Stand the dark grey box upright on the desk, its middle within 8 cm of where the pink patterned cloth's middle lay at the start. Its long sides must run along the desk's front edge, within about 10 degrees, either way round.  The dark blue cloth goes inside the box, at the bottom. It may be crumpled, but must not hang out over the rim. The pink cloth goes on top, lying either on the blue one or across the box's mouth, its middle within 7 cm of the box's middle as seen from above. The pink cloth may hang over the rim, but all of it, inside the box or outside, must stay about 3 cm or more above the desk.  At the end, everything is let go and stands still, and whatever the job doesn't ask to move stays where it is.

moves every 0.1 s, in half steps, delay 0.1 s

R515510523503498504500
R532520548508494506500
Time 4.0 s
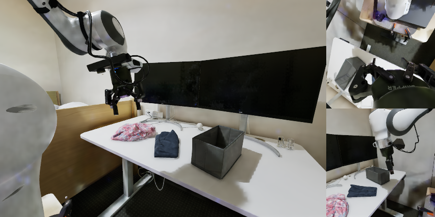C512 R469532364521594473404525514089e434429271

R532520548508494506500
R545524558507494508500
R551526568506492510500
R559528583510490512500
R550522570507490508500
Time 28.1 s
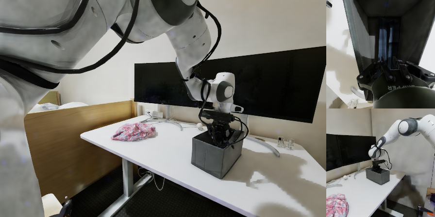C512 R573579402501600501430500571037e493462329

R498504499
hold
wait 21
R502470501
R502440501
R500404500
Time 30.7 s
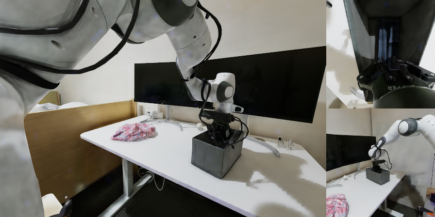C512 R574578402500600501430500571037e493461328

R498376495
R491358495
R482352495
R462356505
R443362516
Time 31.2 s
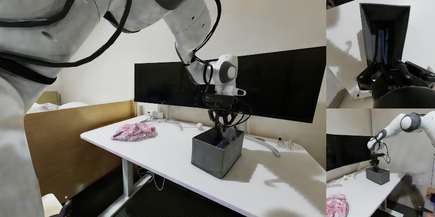C512 R574557404500600502429499571037e489456325

R424396527496508498500
R411430534496518498500
R409458535495522497500
R430480519495520497500
R431494512495520497500
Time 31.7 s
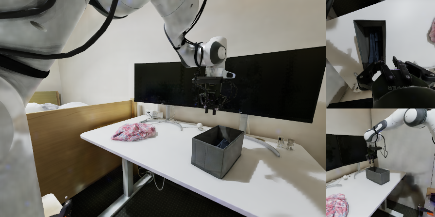C512 R561540413499600503433497574037e482449324

R428500510495524497500
R416500516495526497500
R430498510495522497500
R427496512496522496500
R426498514497524496500
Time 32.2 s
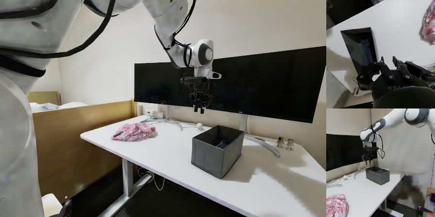C512 R549540420498600502441497581037e478448325

R417498518497526496500
R434498511498520495500
R432498515498520495500
R428500518498524495500
R421500523499526493500
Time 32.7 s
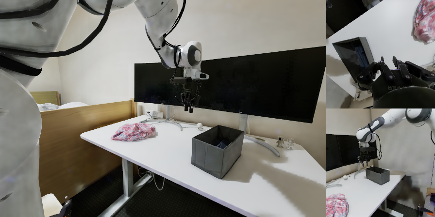C512 R536540426497600501450498587037e474447327

R436500515499522493500
R435500519499522493505
R433500522499524493505
R424500527499526493500
R439500519499520493500
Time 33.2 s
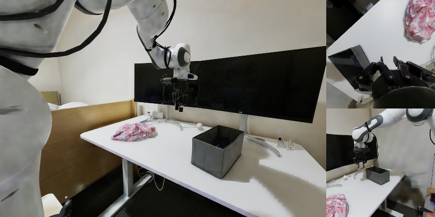C512 R523541432497600500461499592042e470447328

R438502520499520493500
R436502524501524494500
R429504529501526494500
R444504523501520494500
R439506527501522494500
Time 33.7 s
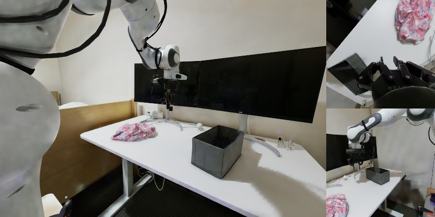C512 R509541439497600500472499596042e466447330

R439506532501524494500
R431508539501526494500
R447508534501520494500
R444510539501522494500
R443514543499524493500
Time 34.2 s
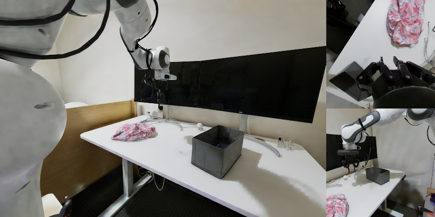C512 R496542444497600500483500598042e462448332

R435516548499526493500
R449514539499520493500
R446520540499520493500
R445524542498522495500
R436528546498526495500
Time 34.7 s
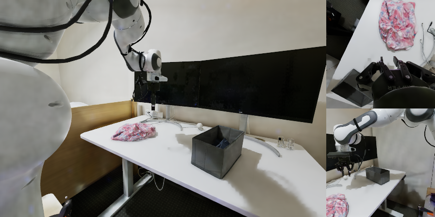C512 R484544451498600500494500600042e459451337

R450524537498520495500
R449530539498518495500
R448534541498516495500
R443540547498518495500
R454534537498514495500
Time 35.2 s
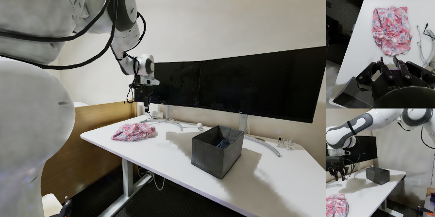C512 R472549458497600500503500600042e456456342

R453540539499514493500
R456542538499514493500
R458542539501514494500
R460540538501512494500
R474528529501510494500
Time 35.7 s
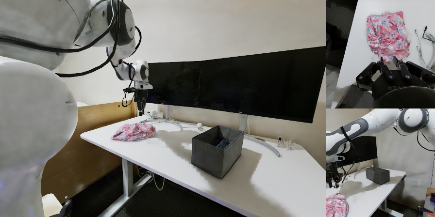C512 R463557464497600500509501600042e453463348

R479522528501510494500
R484518523501510494500
R485516521501508494500
R485516517501508494500
R486514515501508494500
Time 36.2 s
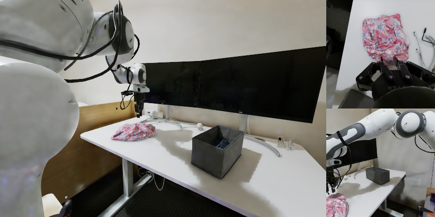C512 R458561468497600500512500599042e452468351

R487514513501508494500
R488512514501506494500
R488512514501506494500
R491510513501506494500
R494506508499506493500
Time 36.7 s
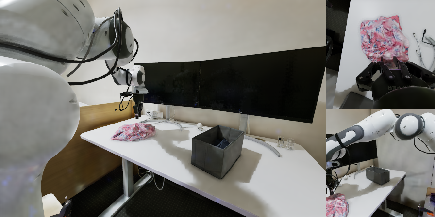C512 R456564470497600500514500599042e451470353

R497502505498506495500
R498500504498504495500
R499498502498504495500
R500500500498504495500
R500500500498504495500
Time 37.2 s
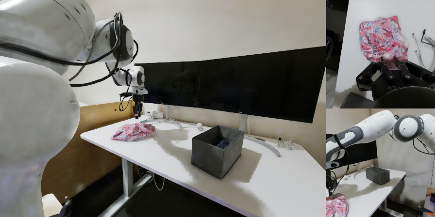C512 R455564471498600500515500599042e451472354

hold
hold
R503500499
R504500497
hold
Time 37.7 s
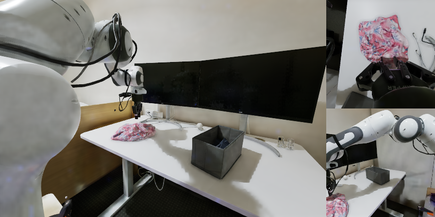C512 R455564471500600500516500599042e450473354

hold
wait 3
R492520494501488498500
R486538488501476498500
R479560483499464497500
R477572484501456498500
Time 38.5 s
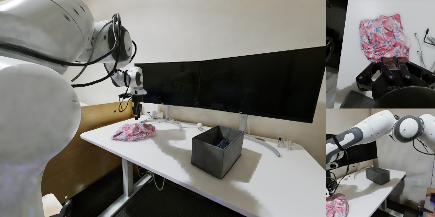C512 R455567470501600498512502599042e449473354

R479572487503464499500
R484566492504474500500
R490544497504484502500
R494536499504488502500
R497536501504492502500
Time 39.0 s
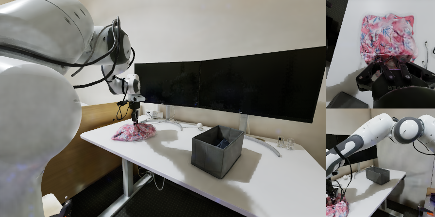C512 R452578468503600497496503600042e448474355

R498536504505494503500
R498530504505494503500
R497526505505494503500
R499522506505494503500
R499522506505494503500
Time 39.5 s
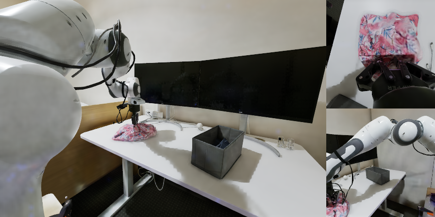C512 R452583467503600497495503600042e448476356

R499524506505494503500
R499524506505494503500
R499522506505494503500
R500520504505494503500
R500518504505496503500
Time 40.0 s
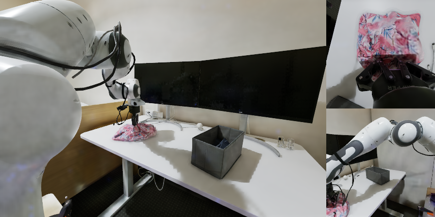C512 R452585467503600497495503600042e448477356

R500516504504496502500
R500516504504496502500
R500516504504496502500
R500514504504496502500
R499512502
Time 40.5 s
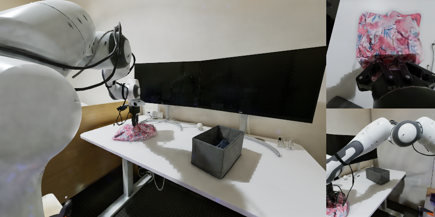C512 R452585468504600498494502600042e448477356

R499512502
R499512502
R499522502
R499536502
R500548500
R500558500
R500566500
R501572498
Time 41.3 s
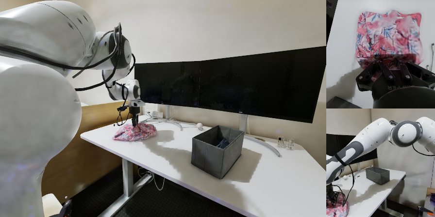C512 R452586468504600499494501600042e448478356

R499578497
R499578497
R499576497501498503460
R500572496501498503460
R498570495498498504462
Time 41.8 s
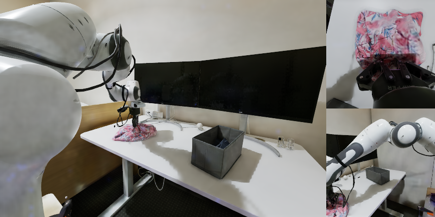C512 R452588469504600500493500600034e448478357

R499568488496498503471
R500570482494498504480
R501572480494500504484
R502572479494500504486
R502572479494500504486
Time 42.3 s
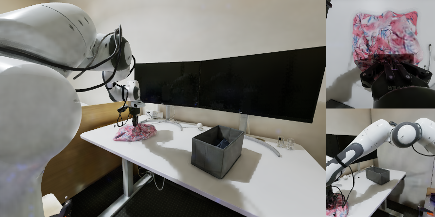C512 R452587470504600502492498600015e448479357

R502572479494502504486
R502572479494502504490
R502572479494502504490
R502572479494502504490
R502572479494502504490
R502572479494502504490
R502572479494502504490
R502574479494502504490
R502574479494502504490
R500500500500500500490
hold
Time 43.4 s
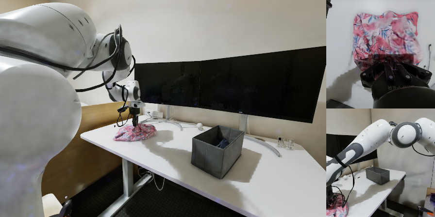C512 R452587470504600502492498600014e448479357

R501500498
hold
hold
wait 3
R499472497
R499442497
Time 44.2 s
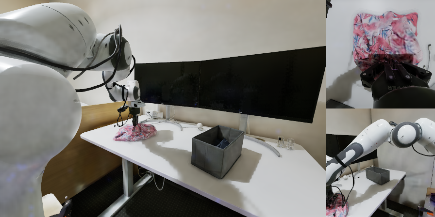C512 R452587471504600502492498600013e448478357

R499406497
R501374494
R498352490
R499342488
R498342486
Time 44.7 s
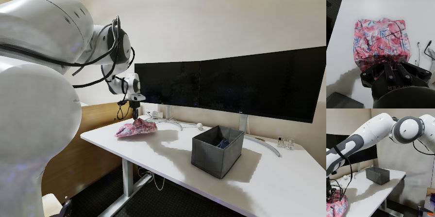C512 R452573472504600504492496600013e448473354

R496348487
R496362487
R495372488
R494410490
R494442490
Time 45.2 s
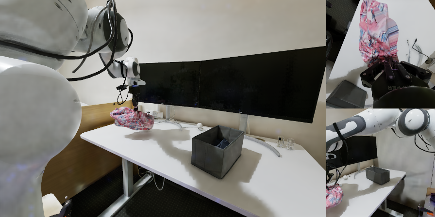C512 R452549472504600504493497600013e448466350

R494468490
R492480489
R491482491
R491482491
R492482494
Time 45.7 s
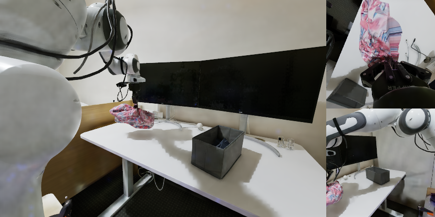C512 R452546471504600503493498600013e448465350

R493482496
R495488497
R496492498
hold
hold
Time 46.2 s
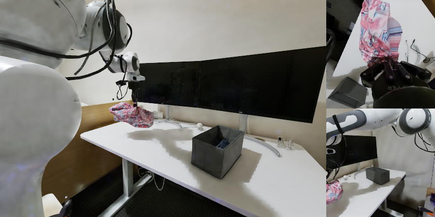C512 R452543471504600502492498600012e448465349

hold
hold
hold
hold
hold
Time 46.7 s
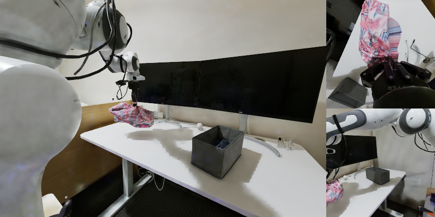C512 R452543471504600502492498600012e448465349

hold
hold
hold
hold
hold
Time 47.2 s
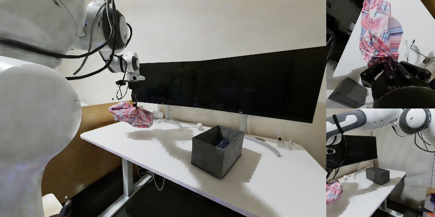C512 R451543471503600502492498600012e448465349

hold
hold
hold
hold
hold
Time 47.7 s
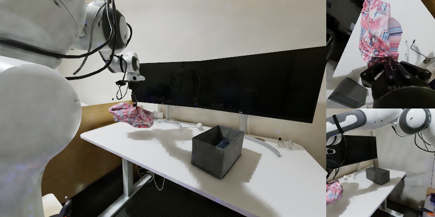C512 R451543471503600502492498600012e448465349

hold
hold
hold
hold
hold
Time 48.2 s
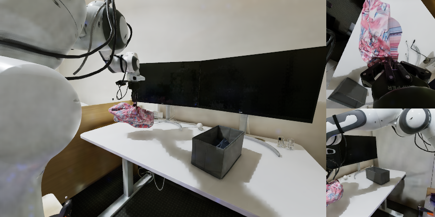C512 R451543470503600502492498600012e448465349

hold
hold
hold
hold
hold
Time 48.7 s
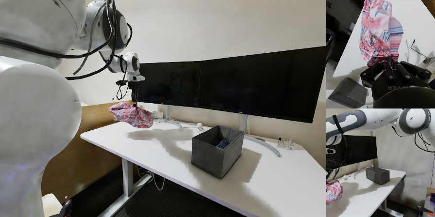C512 R451543470503600502492498600012e448465349

hold
hold
hold
hold
hold
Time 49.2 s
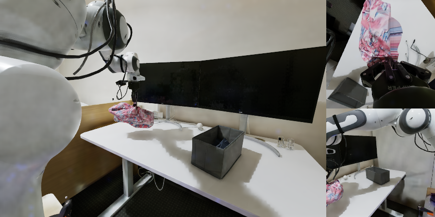C512 R451543470503600502492498600012e448465349

hold
hold
hold
hold
hold
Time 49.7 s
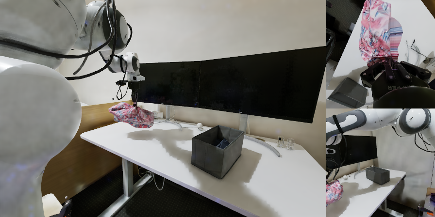C512 R451543470503600502492498600012e448464349

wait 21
R521482486500504500490
R539464472499508502490
R564436454499512502490
R581414438498516504490
R591400423497518505490
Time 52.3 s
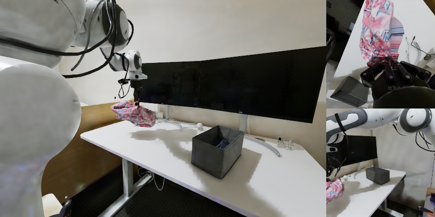C512 R457539469504600503496497600011e449461347

R592396412496520504490
R592402407493518505490
R588408406493518505490
R580426413493516505490
R571442422493516505490
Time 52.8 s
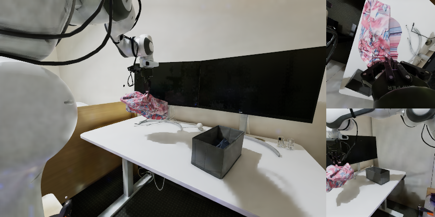C512 R477521458502600503508497600011e455451337

R565454430494514504490
R562462435494514504490
R564466436494512504490
R566466437494512504490
R570470437494514504490
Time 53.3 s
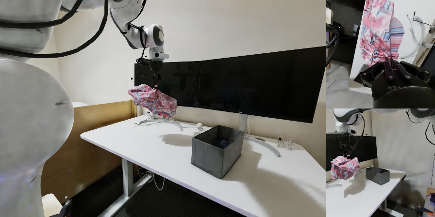C512 R492513447501600502518498598011e458445330

R570472437496514503490
R572476438496514503490
R572482438496514503490
R571486439496514503490
R570488441496514503490
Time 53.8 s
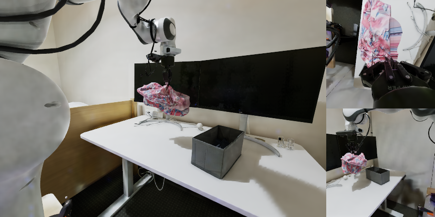C512 R509509438501600502527498596011e461443326

R571492444496512503490
R573494445496512503490
R572496447496512503490
R572496447496514503490
R574496448496514503490
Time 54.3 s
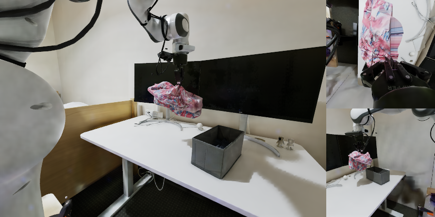C512 R525508429501600502536498593011e465442323

R573494449496514503490
R574494450496512503490
R574496452496512503490
R574496455496512503490
R575498457496514504490
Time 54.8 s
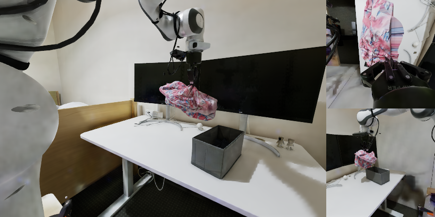C512 R541508419501600502545498589011e469442321

R579498459496514504490
R582498463496512503490
R585498465496512503490
R584500466496512503490
R584500466495514502490
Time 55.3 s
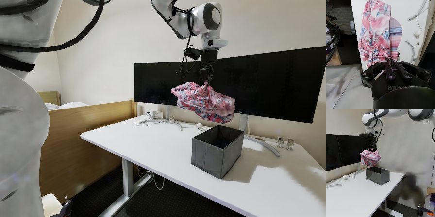C512 R557508410501600502553498585011e474443320

R582514470495514502490
R580528471495514502490
R567532478496512504490
R549554487496506504490
R536570496
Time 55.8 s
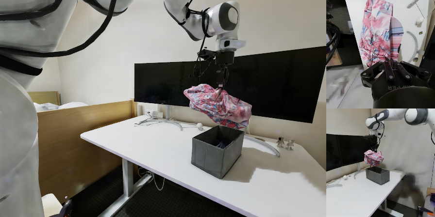C512 R571511402500600502560498580011e480447322

R522560505
R513572509
R506580510
R503568508
R499576506
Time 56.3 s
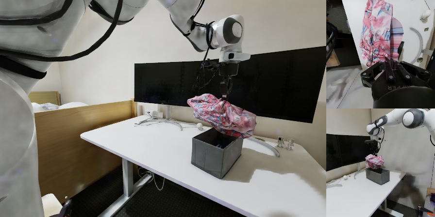C512 R575524401500600501561500579011e483450324

R495584506
R492570507
R491572504
R489576504
R487566503
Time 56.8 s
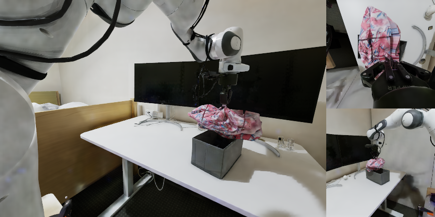C512 R576534401501600502561498579011e483451325

R487572503
R487570503
R489568504
R491564500
R494568499
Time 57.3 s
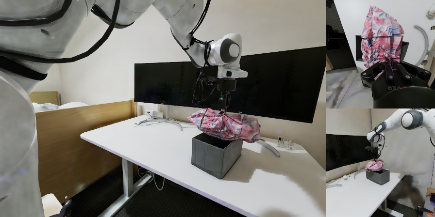C512 R575540402501600502561498579011e483451326

R494570499
R496574500
R496578500
R496582500
R496586500
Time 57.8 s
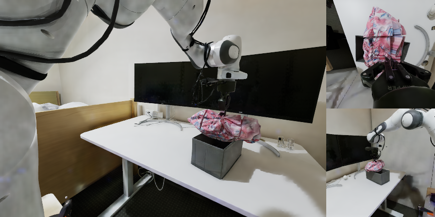C512 R575541402501600502561498579011e483451326

R496586500
R496584498495498502490
R497584496495498502490
R497582496494498504490
R496582494494498504490
